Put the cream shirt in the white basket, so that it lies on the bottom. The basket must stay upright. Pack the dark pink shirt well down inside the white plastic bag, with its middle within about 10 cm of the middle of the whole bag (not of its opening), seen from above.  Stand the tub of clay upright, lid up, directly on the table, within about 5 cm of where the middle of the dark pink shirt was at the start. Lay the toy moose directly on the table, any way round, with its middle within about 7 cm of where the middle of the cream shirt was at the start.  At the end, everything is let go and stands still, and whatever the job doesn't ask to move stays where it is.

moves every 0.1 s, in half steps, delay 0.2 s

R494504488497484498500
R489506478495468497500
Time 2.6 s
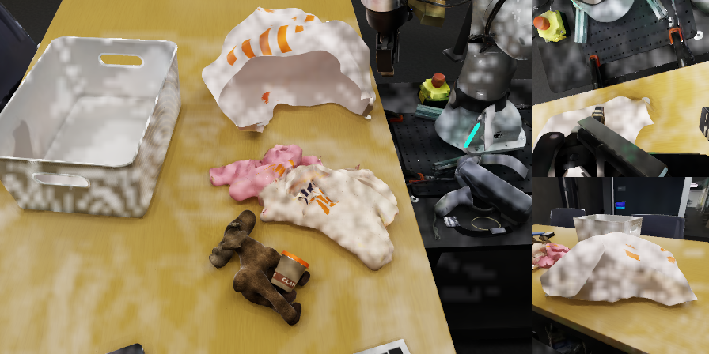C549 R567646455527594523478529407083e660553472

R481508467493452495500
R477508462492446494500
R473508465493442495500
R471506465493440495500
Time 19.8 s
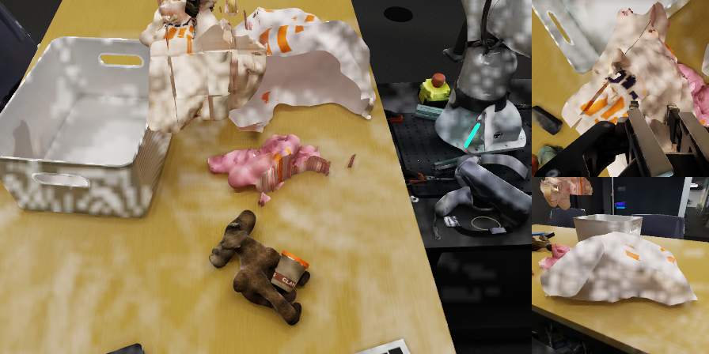C549 R474599419471595487566529569022e605552469

R408500517495520507490
R400502521494522508490
R416502515495518507490
R414504516495518507490
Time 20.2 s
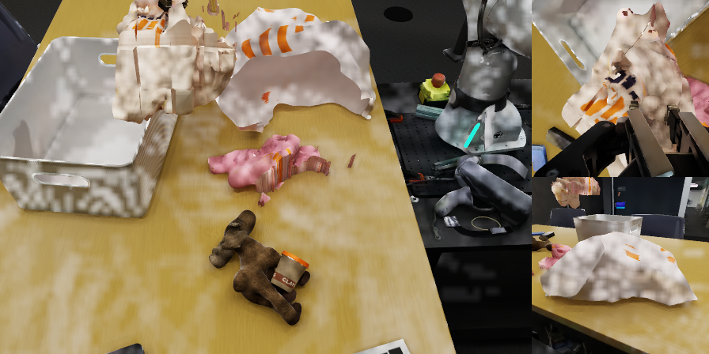C549 R463599423467593487570534562022e598554468

R409504515494520505490
R399502520493522507490
R415502514495518507490
R412506514494518505490
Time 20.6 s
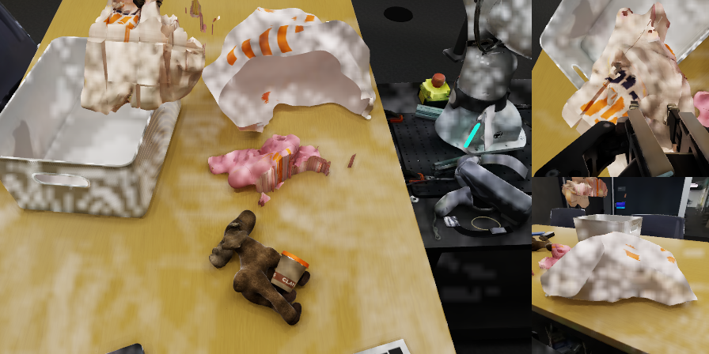C549 R452600427462592488575538555022e591558467

R408508514493520507490
R397508519492524509490
R415506514493518507490
R419524512495516504490
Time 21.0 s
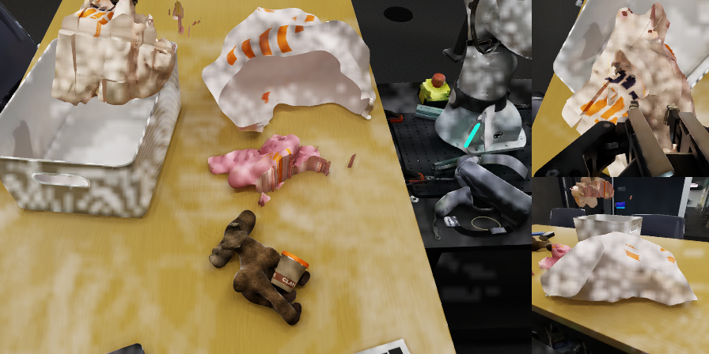C549 R441602431458590489578542547022e584563466

R423542510496516502490
R420556510494516501490
R435544506496512502490
R452556503498508499483
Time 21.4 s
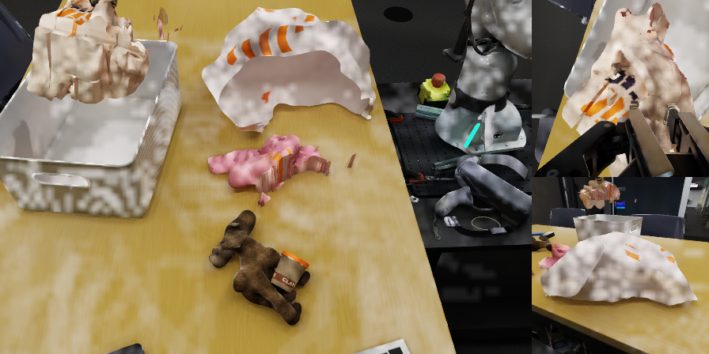C549 R431607434456589490581544540017e576569465

R466568500499506494490
R472582498500504493500
R500500500500500500500
R500500500500500500500
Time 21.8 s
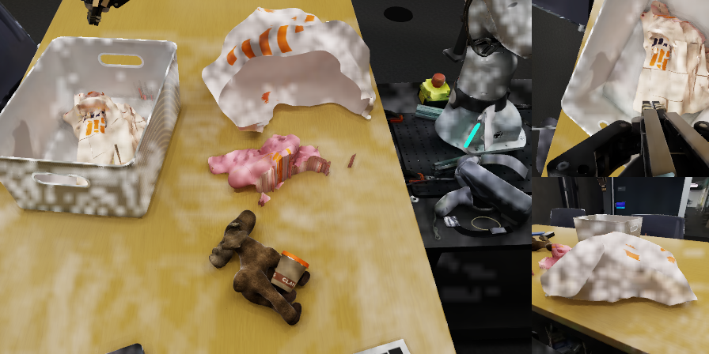C549 R426616435458590491582542538000e572573465

R506484499
R507492500
R506502499
R506504499
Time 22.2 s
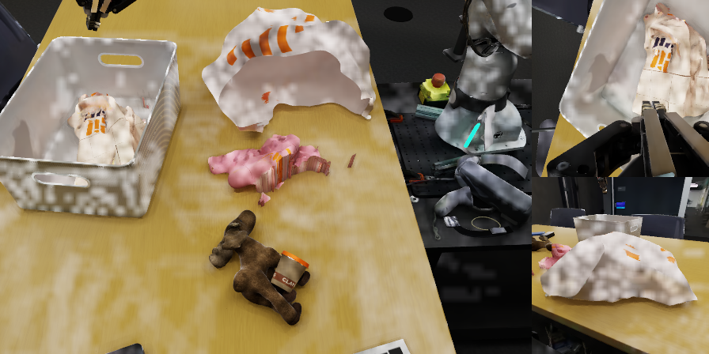C549 R426616435457590491582543538000e571574465

R507504497
R503534507503496495540
R500562514505494493540
R497588522507492493540
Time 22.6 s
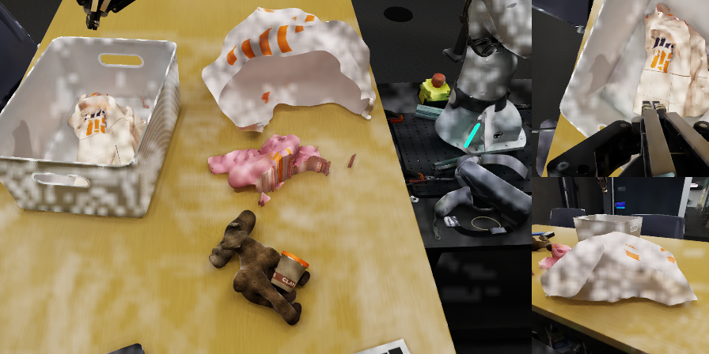C549 R426616435457590491582543538004e571574465

R494576520506492495540
R488578521507490497538
R488580521507488497529
R487588522507486497520
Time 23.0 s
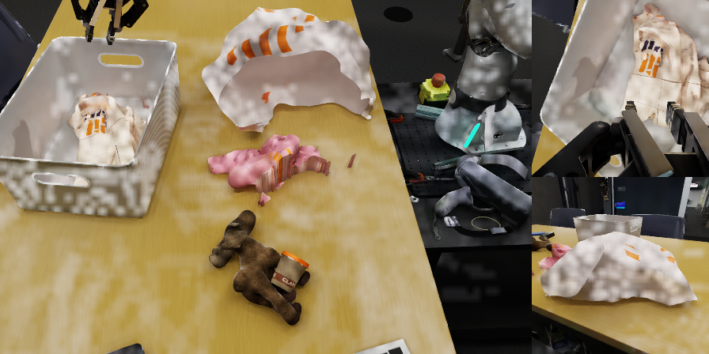C549 R426627439461592492583539540038e569576466

R489572516507488497512
R487574518507488497500
R486578520508488498500
R485588521508486498500
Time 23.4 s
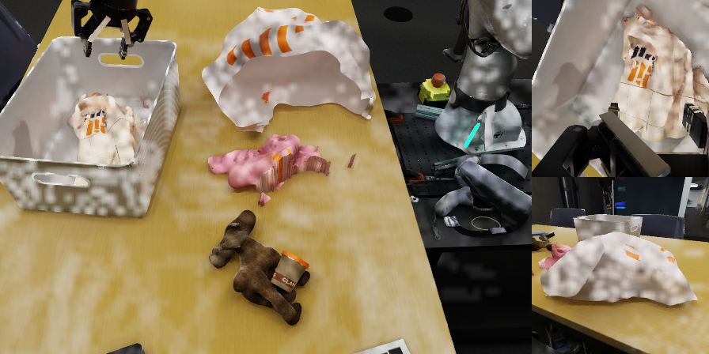C549 R425639442463593493582536544059e567578467

R487572518506488499500
R487576518506488499500
R486578520507488497500
R485586521507486497500
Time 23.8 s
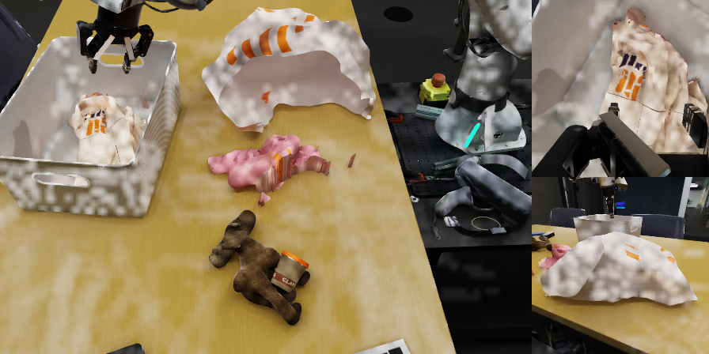C549 R423650445465594494581533548059e564582468

R486570517507488497500
R482570512506490499500
R480562508504492501500
R477558506504492501500
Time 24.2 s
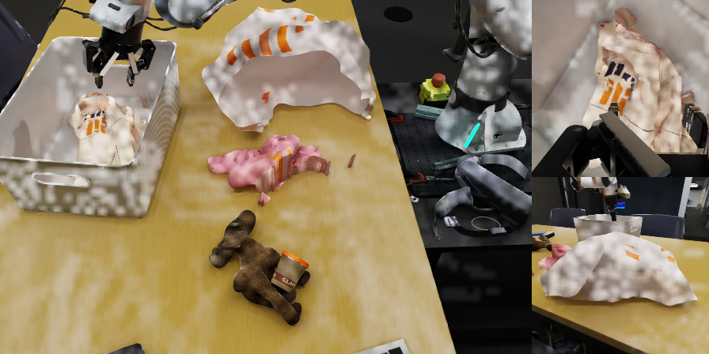C549 R423661449468595495580530552059e562585469

R477552506504492501500
R474544502503492502500
R474536499502494504500
R475528497501494503500
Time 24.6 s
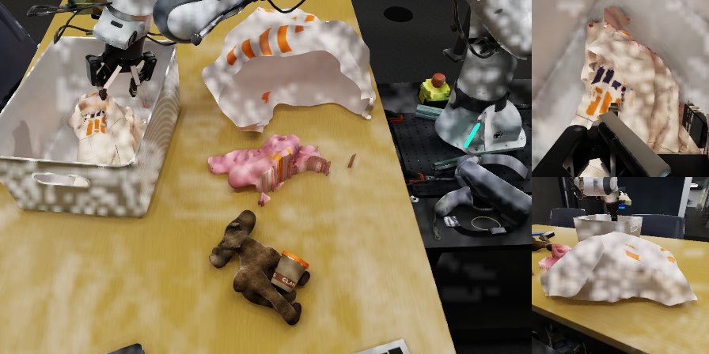C549 R422669450469595496580528554059e560589469

R475524497501494503500
R475520497501494503500
R477520498
R478522497
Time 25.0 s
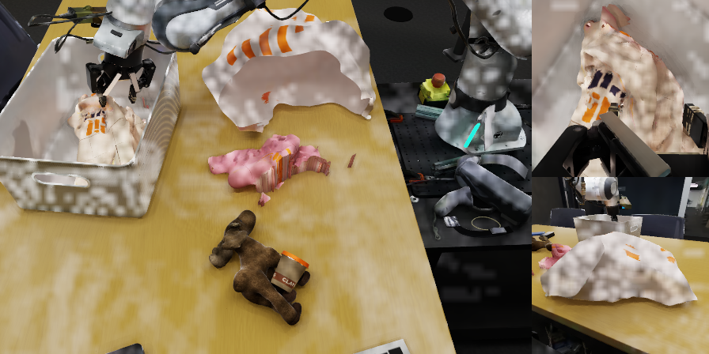C549 R421673450469595496579528554059e558592469

R478520497
R481514496
R482508497
R484504499
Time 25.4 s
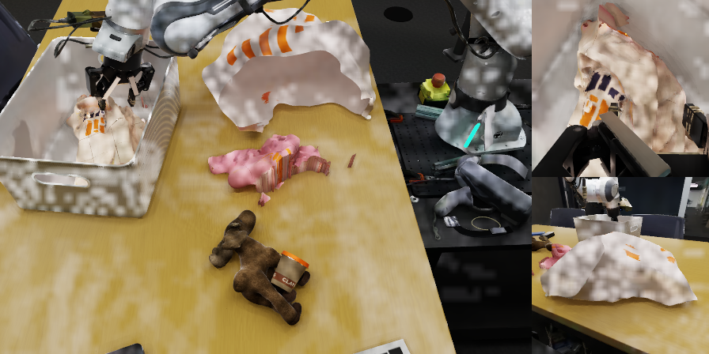C549 R420675450469595496579528554059e557593469

R484504499
R485504497
R487506498
R491506499
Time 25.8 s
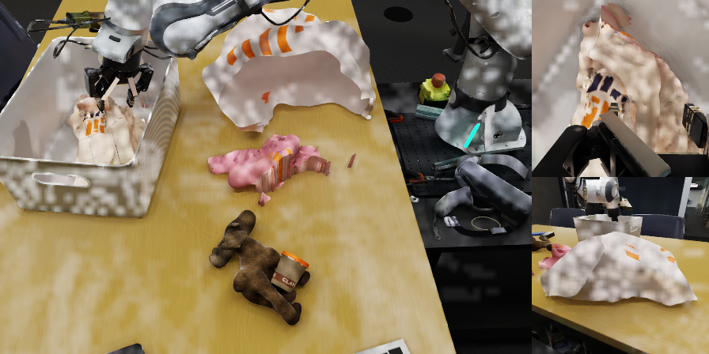C549 R419675450469595496578528555059e557595469

R496504499
hold
hold
hold
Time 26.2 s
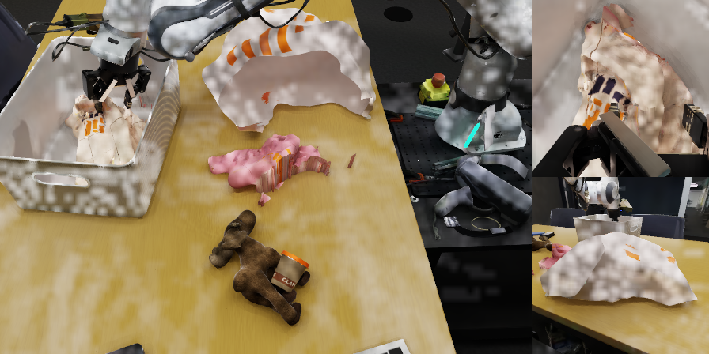C549 R418676450468595496578529556059e556596469

hold
hold
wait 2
R503498499500502500460
R503498499500502500460
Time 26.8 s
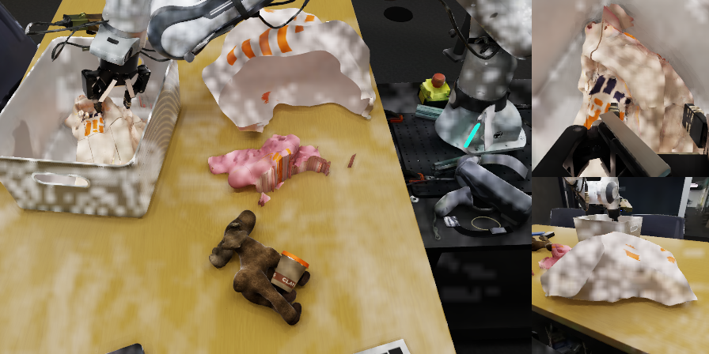C549 R418676449468595496578529556059e556596469

R503498499500502500460
R504500501501502498460
R504502501501502498464
R504504501501502498471
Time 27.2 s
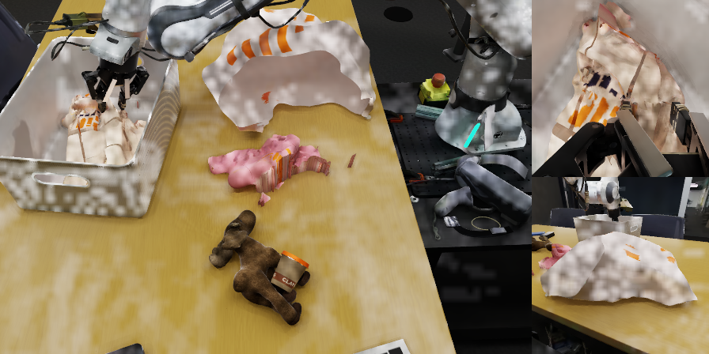C549 R417675449467594496577529556030e556596469

R504504501501502498471
R504504501501502498471
R504504501
R504502501
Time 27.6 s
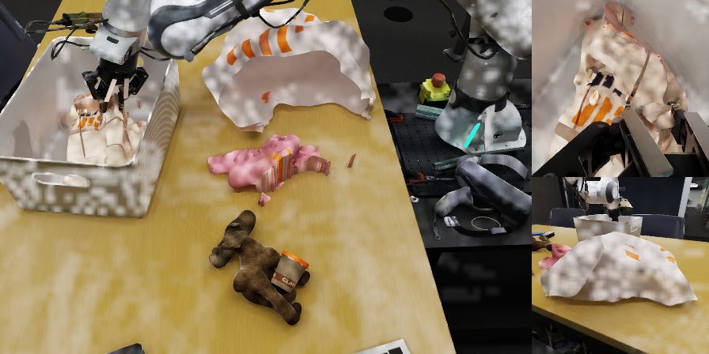C549 R417675449467594496577529556030e556596469

R504502501
R504502501
R504486501
R504472501
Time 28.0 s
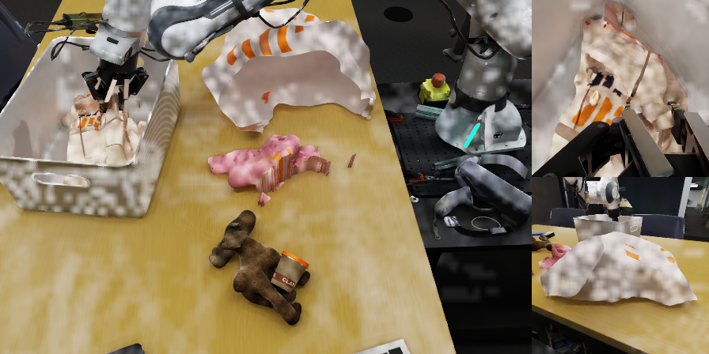C549 R417676449467594496578529556030e556596469

R503448502498504499490
R502428504497506501490
R499406504495512504490
R497394505494516505490
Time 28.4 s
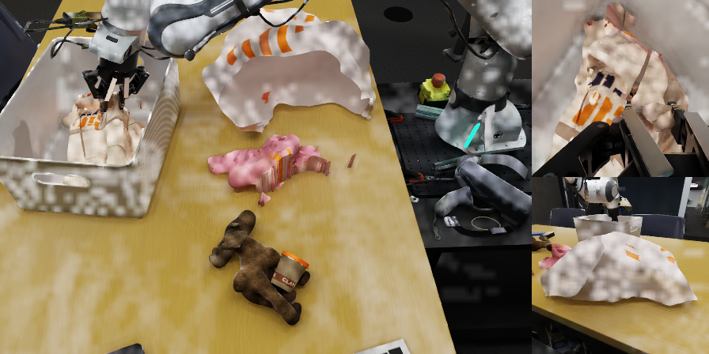C549 R418673449468595496579529554030e557595469

R498406506492520504490
R500422507492520502490
R500476507493518495490
R498520506496516492490
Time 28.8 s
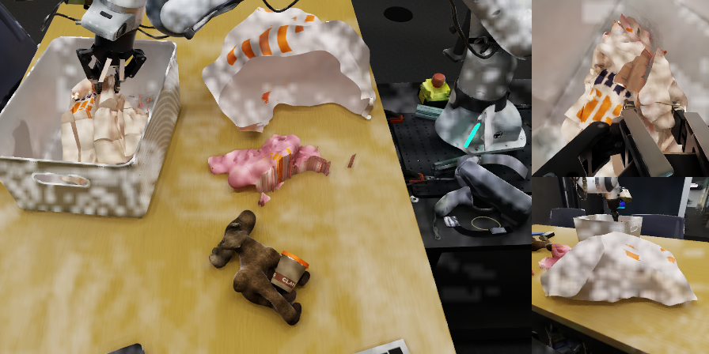C549 R418660450466594496583532546030e558591469

R493532503496510495490
R487540501496508495490
R484538499497506498490
R481532499497504498490
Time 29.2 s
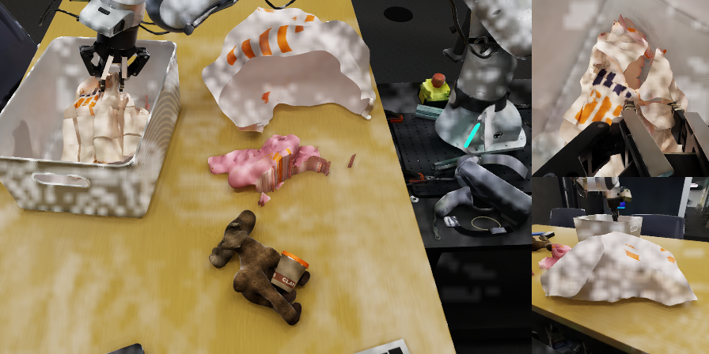C549 R420665451470595497587528540030e558591469

R481524499
R481516496
R482512497
R482508497
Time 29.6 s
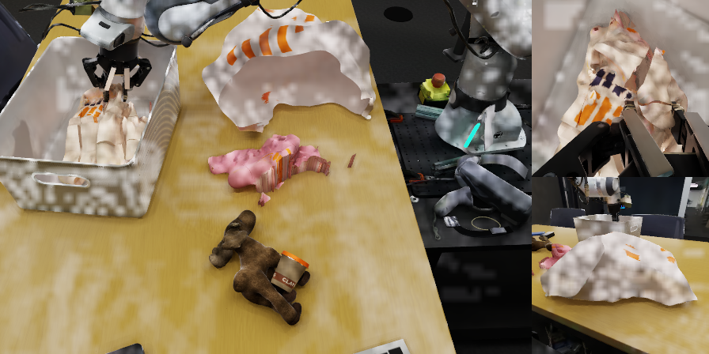C549 R420671451473596498588526539030e557594469

R481508496
R480508498
R478508497497502505490
R478504497497502505490
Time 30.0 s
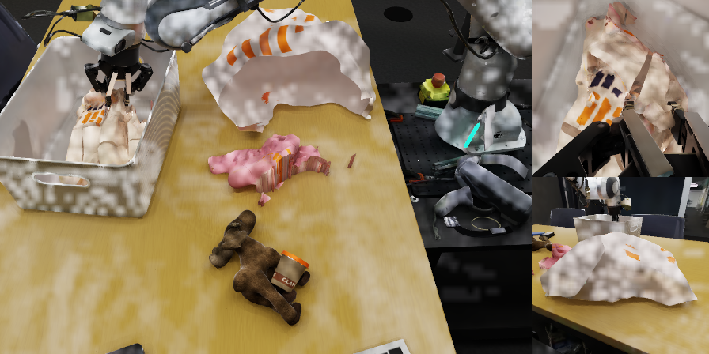C549 R421674451474596498589525539030e556596469

R476498496497500508490
R475492497497500508490
R475490497497500508490
R478490497497500508490
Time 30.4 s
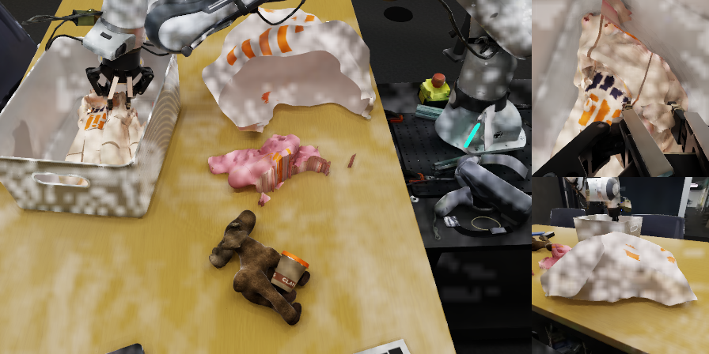C549 R421675451474597498589525538030e556596469

R478490497497500508490
R480492498498500506490
R485494497
R490498498
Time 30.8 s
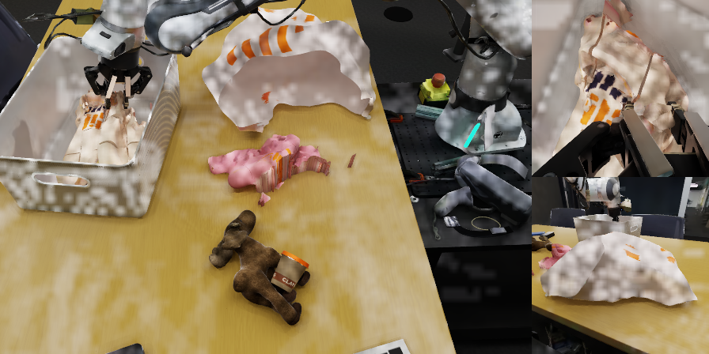C549 R419675451472596497589527538030e556597469

R494500498
hold
hold
hold
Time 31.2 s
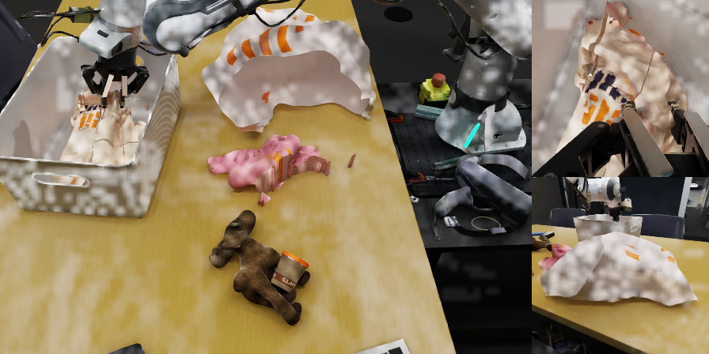C549 R418674451471596497588528537030e555598469

hold
hold
hold
hold
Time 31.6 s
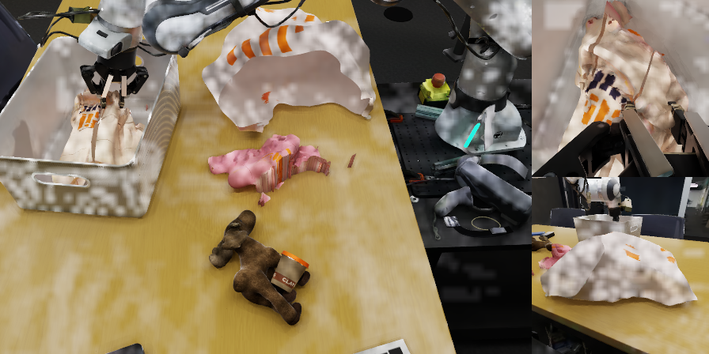C549 R418674451471596497588528537030e555598469

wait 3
R503500499500498500538
R503500499500498500538
R503500499500498500538
R503500499500500500529
